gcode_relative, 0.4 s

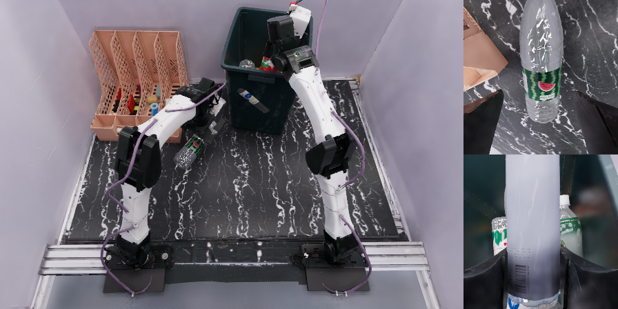R 580 -146 330, 90 -20 -40, -29 -94 -17, 46. L 408 142 103, 32 3 -95, -53 -82 -21, 88. Camera -178 13 947, 51 0 -86, 0 -100 0

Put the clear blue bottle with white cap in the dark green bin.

T1 G91 G1 X-0.6 Y0.7 Z-11.6 A-1.7 B1.8 C0.3 S8.1
T2 G91 G1 X0.0 Y0.0 Z0.0 A0.0 B0.0 C0.0 S88.6
